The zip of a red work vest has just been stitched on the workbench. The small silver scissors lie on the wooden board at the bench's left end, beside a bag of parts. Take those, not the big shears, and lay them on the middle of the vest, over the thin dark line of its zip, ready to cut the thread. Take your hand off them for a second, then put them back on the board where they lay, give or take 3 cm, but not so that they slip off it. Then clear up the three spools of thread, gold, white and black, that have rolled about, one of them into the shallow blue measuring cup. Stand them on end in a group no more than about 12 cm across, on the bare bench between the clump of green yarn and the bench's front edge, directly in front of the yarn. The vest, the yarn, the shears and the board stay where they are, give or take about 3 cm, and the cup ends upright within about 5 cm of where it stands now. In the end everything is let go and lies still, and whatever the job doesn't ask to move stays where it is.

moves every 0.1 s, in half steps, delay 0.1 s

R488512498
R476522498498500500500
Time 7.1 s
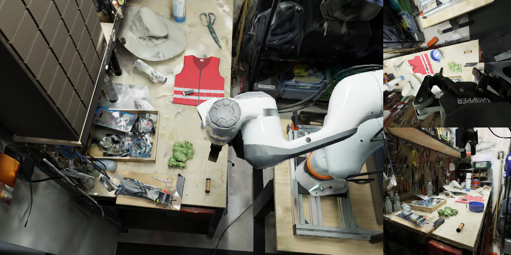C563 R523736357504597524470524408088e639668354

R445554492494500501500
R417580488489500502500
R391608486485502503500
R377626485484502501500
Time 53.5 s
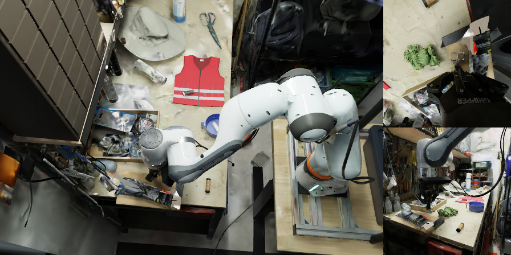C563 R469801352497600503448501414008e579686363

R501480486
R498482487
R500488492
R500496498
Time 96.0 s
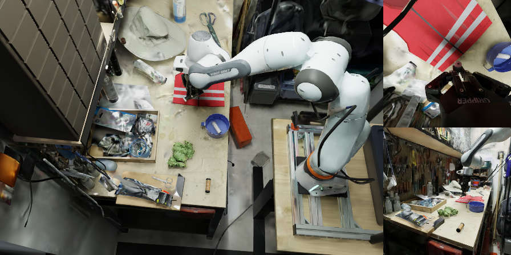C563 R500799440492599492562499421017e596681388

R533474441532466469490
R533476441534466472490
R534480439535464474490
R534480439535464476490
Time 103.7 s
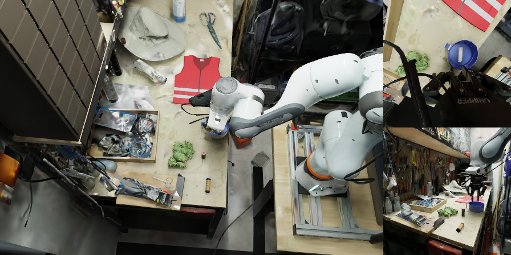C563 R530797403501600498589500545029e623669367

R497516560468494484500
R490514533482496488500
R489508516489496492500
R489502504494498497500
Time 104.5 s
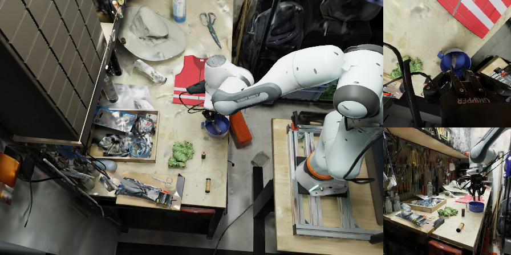C563 R530799410508599486588500548029e614670371

R496498501
hold
hold
hold
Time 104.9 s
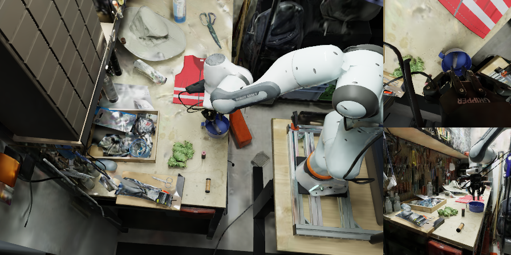C563 R529799410508599485588500547029e613670371

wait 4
R502506498
R503514496
R503532494
R505550493
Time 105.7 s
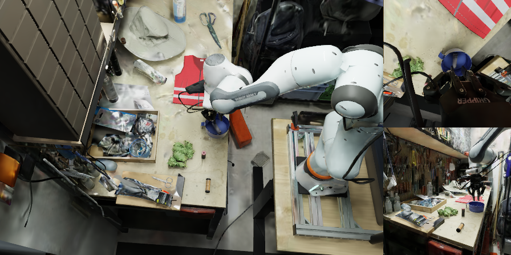C563 R529799410508598485588500547029e612671371

R503546494
R505550497
R502546498502502502500
R502542498
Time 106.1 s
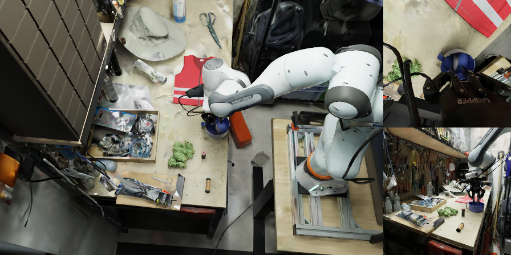C563 R529806409510598484588499547029e608672371

R502538498
R504528499
R504524501
R504522501
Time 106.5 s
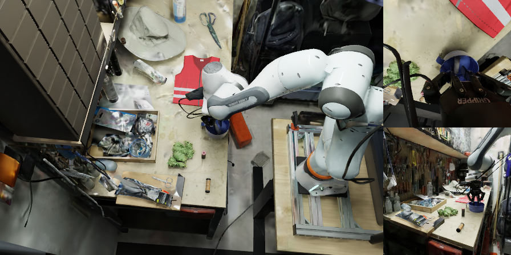C563 R529810409510598483588499547029e605673372

R502524500
R502526498
R504524499
R504520499
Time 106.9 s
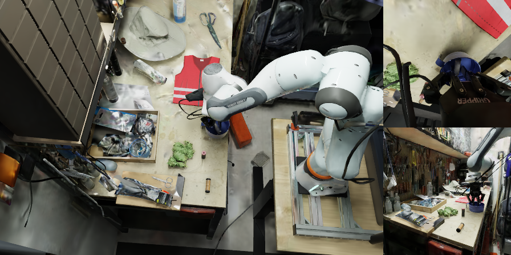C563 R529812409510598483588499547029e603673372

R504514501
R504510501
R504506501
R504506499
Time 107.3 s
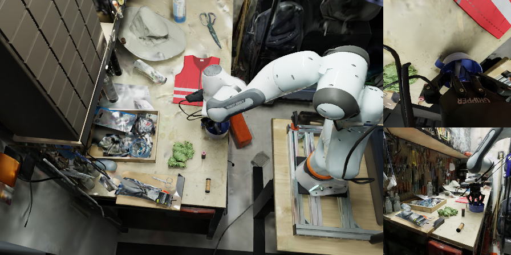C563 R529814409510598483588499547029e602674372

R502506498
R504504499
R505500497
R502498498
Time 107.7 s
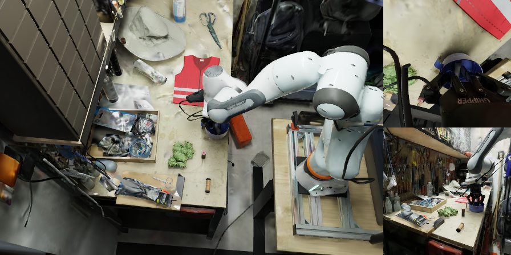C563 R530815409509598484588500547029e602674372

R502496498
R502496498
R502496498
R500496498
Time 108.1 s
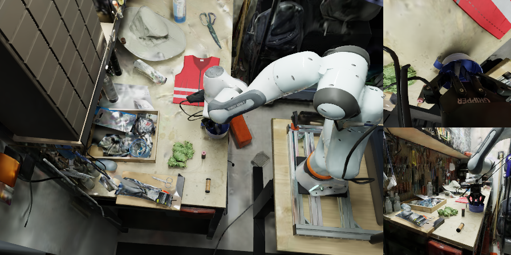C563 R530815409508598485588500547029e602674372

R500496498
hold
hold
hold
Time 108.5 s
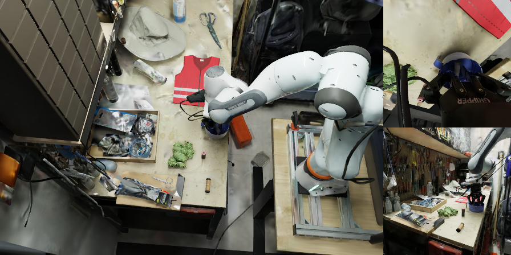C563 R530815409508598484588500547029e603674372

hold
hold
R500500500500500500471
R500500500500500500471
R500500500500500500475
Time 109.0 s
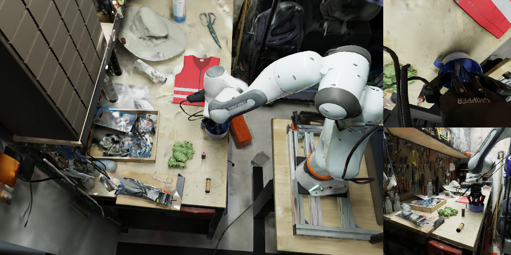C563 R530814409508598484588500547021e603674372

R500500500500500500483
R500500500500500500483
R500500500500500500483
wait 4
R500490500
R500478500
R500450500
R502426500
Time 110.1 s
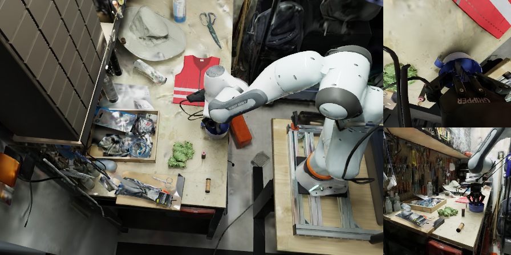C563 R529813409507599484588501547017e606673372

R504406499504500499490
R506394501508502500490
R505410497518502503490
R504428489525504507490
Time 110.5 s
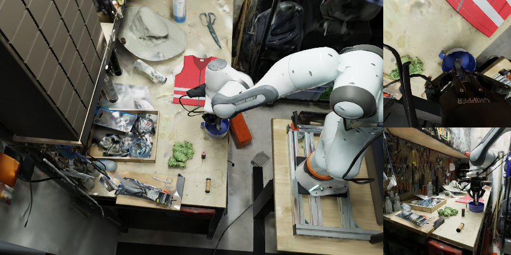C563 R529802408505599486588502548017e613670370

R508460477537504511490
R507484471546504517490
R509498465549504521490
R509502463551506524490
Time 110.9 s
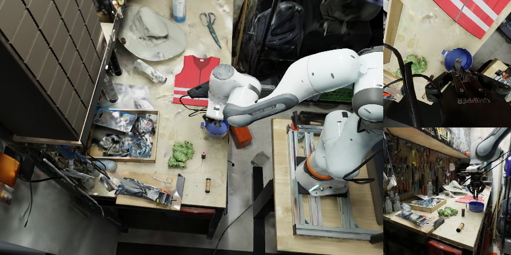C563 R528795405498600507588499548017e625668366

R508502467550506526490
R506500471550506526490
R503500472548504527490
R501500474548504527490
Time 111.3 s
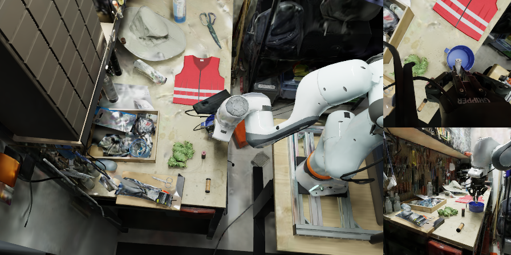C563 R528796399487593533588496547017e630668361

R499500475547504529490
R495500475547504529490
R493500472545504531490
R490498476547504529490
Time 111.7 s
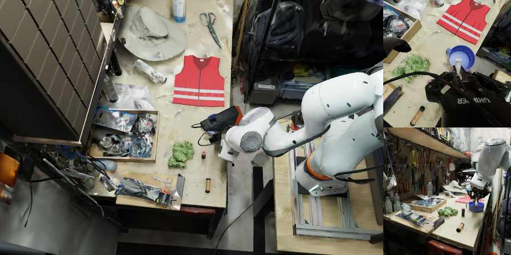C563 R529797395477582553589496546017e631668355

R488496475549504530490
R482498474549504532490
R479504470547502531490
R476510463545500531490
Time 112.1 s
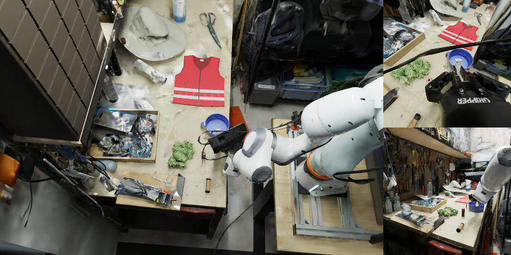C563 R531796391468558575590495543017e626668351

R473514458545500531490
R468518453543498532490
R463528450539498530490
R459540450533498529490
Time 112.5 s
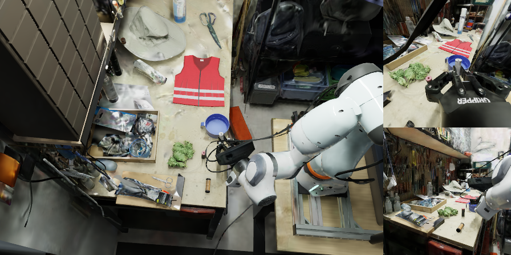C563 R532795388462535586591495542017e614670353

R459556456523498521490
R464564465511498516490
R466558473506498511490
R469548482502500511490
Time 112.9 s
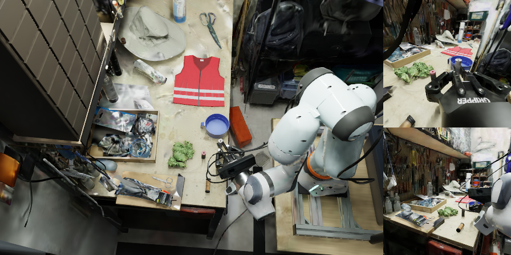C563 R531800384459520589591496542017e594677357

R470536486500500510490
R470530486500498510490
R472522487500498510490
R472522487498498510490
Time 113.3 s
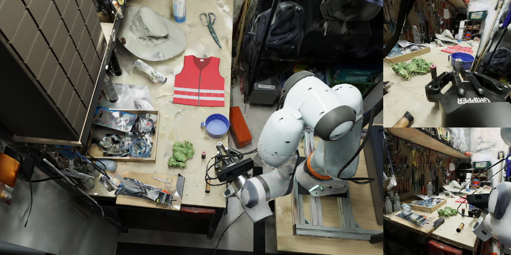C563 R530805384460519590591496541017e586682359

R474522487499498508490
R474520489499496508490
R474518489500496510490
R474514489500496510490
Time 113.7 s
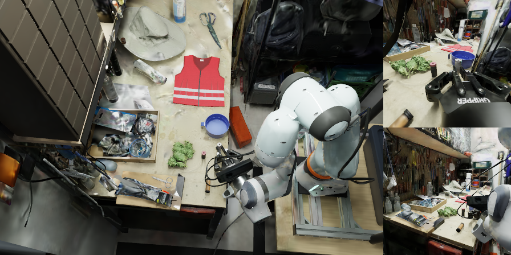C563 R530807384460519590591496541017e583683360

R474510487500498510490
R474508487498498510490
R474508489498498510490
R476508489499498508490
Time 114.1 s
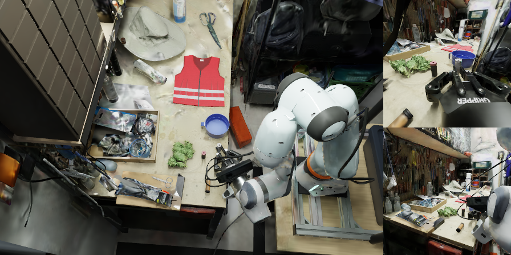C563 R529807383460519590591497542017e582684360

R479508490501498506490
R487506493
R491508496
R491512496
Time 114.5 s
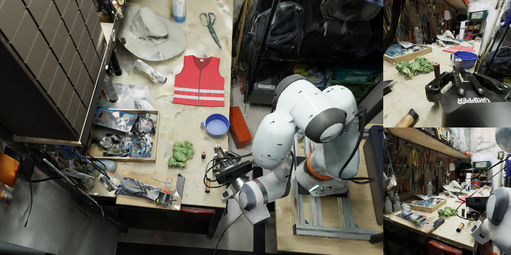C563 R528807382458516589590499543017e581685359

R492512499
R492512499
R492512499496498499490
R492512499496496499490
R492510499496488499490
R494508499496482497490
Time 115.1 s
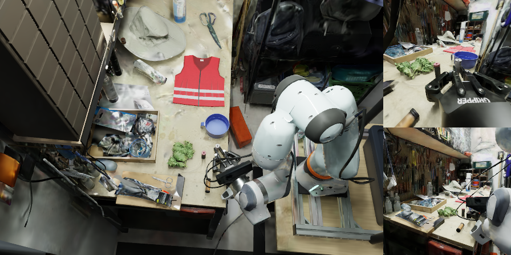C563 R527807382456516589590500544017e581685359

R498506502496478497490
R506502503496476497490
R513500507496480497490
R515496507496484497490
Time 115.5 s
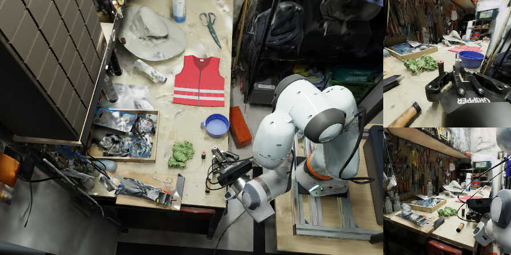C563 R525808381448516584585500553017e581685359

R515494509498490498490
R512492510498494498490
R512492510
R512494510
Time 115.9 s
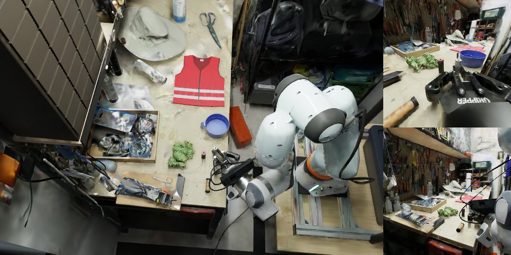C563 R525809381444516582583500556017e581685359

R512494510
R512494510
R513494508
R513494508
R511494508
R509494508
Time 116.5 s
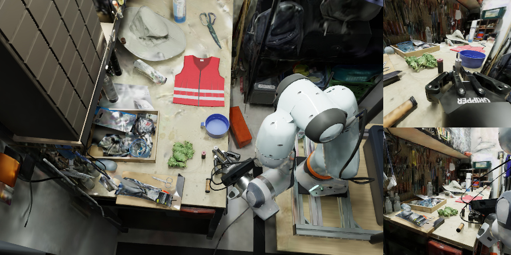C563 R526809381444517581582499557017e582684359

R503494507
R500494502
R498496500
R496498497
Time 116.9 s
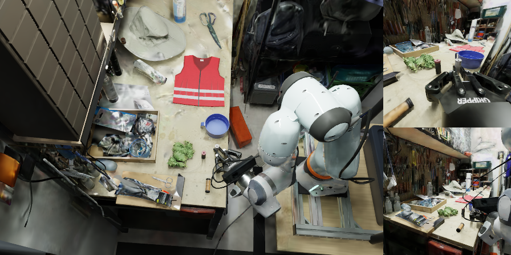C563 R527808383444517581582500557017e584683359

R499500496
R499502496
hold
hold
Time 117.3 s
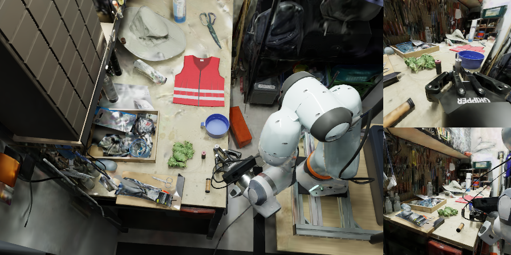C563 R527808382443517581582500558017e584682359

hold
hold
R500502500500500500523
R500502500500500500523
R500502500500500500523
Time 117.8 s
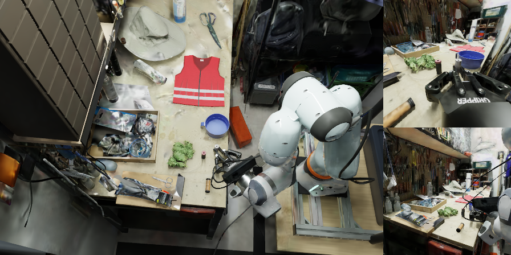C563 R527808382443517581582500558022e584682359

R500502500500500500513
hold
hold
hold
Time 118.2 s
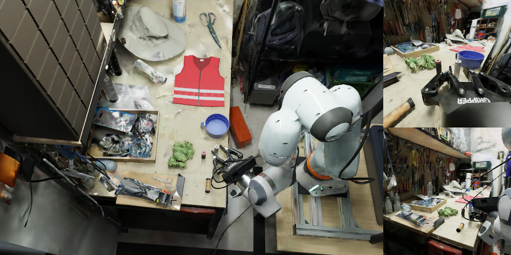C563 R527808382443517581582500558040e585682359

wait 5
R501492496
R504484491
R510466481496502497500
R515450474493504495500
R514440466480512486500
R512434459467516480500
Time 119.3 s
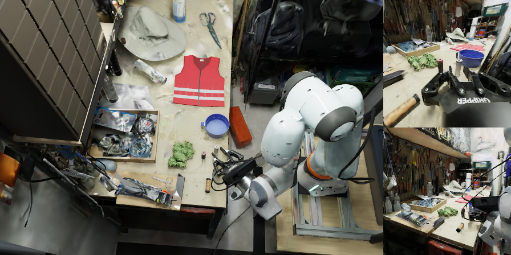C563 R528807379445522580582500557040e589680358

R502438456450524472500
R489442451437528468500
R477450447427530468500
R470460442420532471500
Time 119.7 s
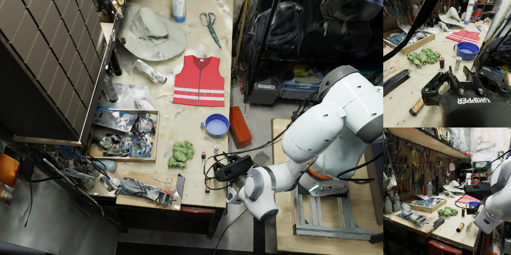C563 R529803371466555576590497543040e611671353

R468470441415532474500
R469482437413532478500
R467488435412530481500
R466492431412530483500
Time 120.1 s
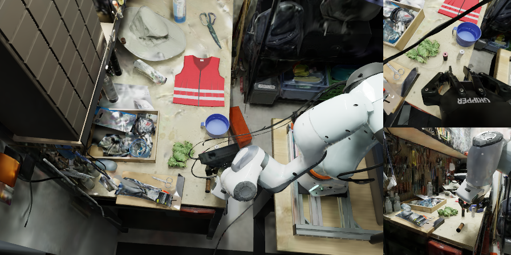C563 R527801364486583554596498527040e622669352

R467494427413530488500
R465496424414530492500
R465500424415528496500
R463504426417528499500
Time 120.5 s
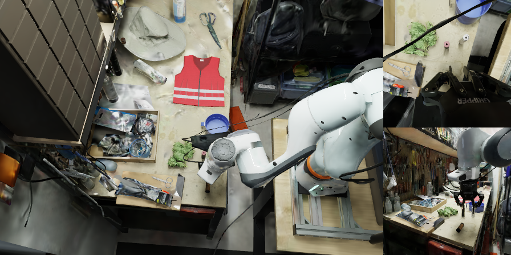C563 R524800356500599513599498510040e621668356

R462506432424526502500
R461506438432524504500
R467504449448518505500
R471500458460512505500
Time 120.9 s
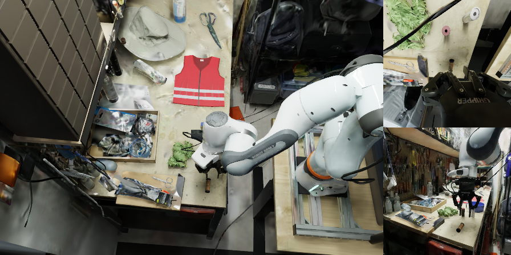C563 R521802348500597476600499496040e618669359

R478494467475506503500
R481490472485502503500
R484488477489500502500
R486486477491500502500
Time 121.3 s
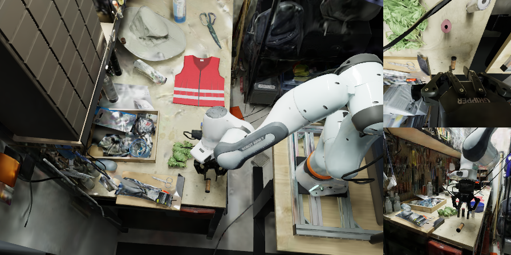C563 R520803346498594466600499491040e615669360

R486488479491500502500
R487488481493498503500
R488490486
R492494490
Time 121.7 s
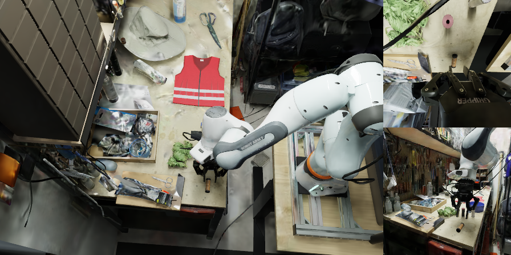C563 R519802345497593464600500492040e615669360

R497498495
hold
hold
hold
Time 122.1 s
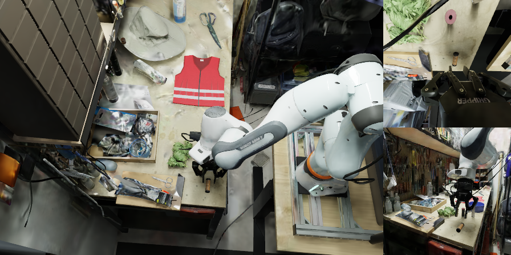C563 R518802344497593463600500492040e614669360

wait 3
R500506500
R500512500500502500500
R498528500
R498540500500504500500
R496538501
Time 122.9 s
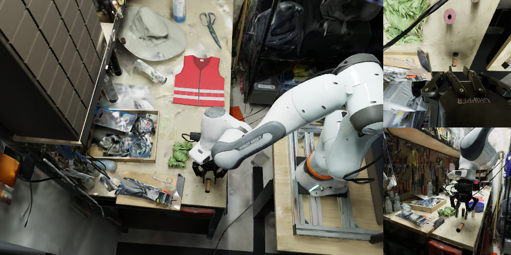C563 R519804343498592462600499492040e612670361

R496540501
R496538501
R494534501504504503500
R494530501504504503500
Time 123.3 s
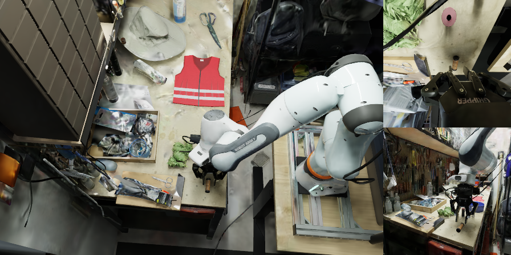C563 R519808343498592461600498491040e609671361

R496522501
R496520501
R496520501
R496522501
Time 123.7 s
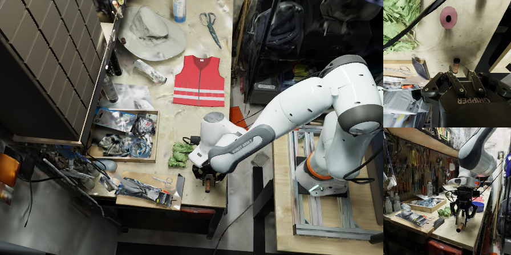C563 R519812343498592462599498490040e606672361

R496518501
R496516501
R496512499
R494508499
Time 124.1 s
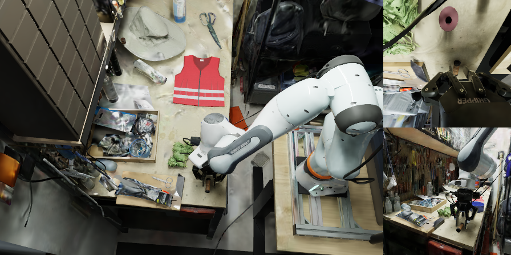C563 R519814343498592462599498490040e605672361

R494506499
R494504499
R494504501
R494504501
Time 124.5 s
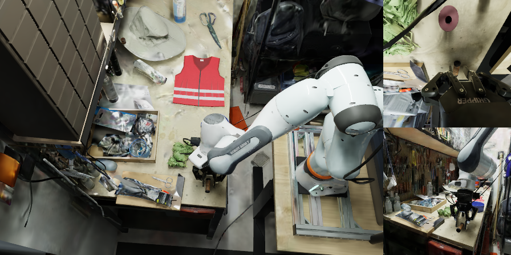C563 R519814343498592462599498490040e604672361

R496504499
hold
hold
R504502503
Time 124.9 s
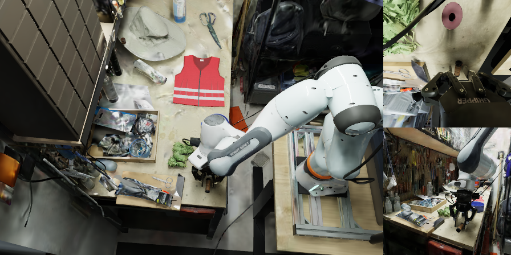C563 R518815343496593463599499489040e604672361

R504500503
R504500503
R504500503
R504500503
R504500503
R504500503
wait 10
R500496498500500500460
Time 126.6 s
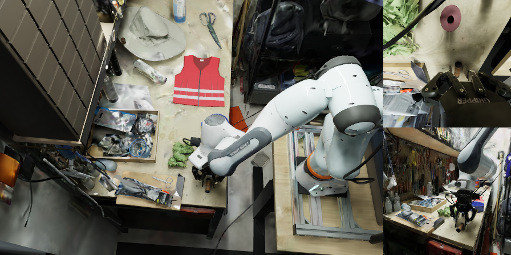C563 R518815343496593463599499489040e604672361

R500496500500500500460
R500496500500500500464
R502498500500500500474
R502498500500500500481
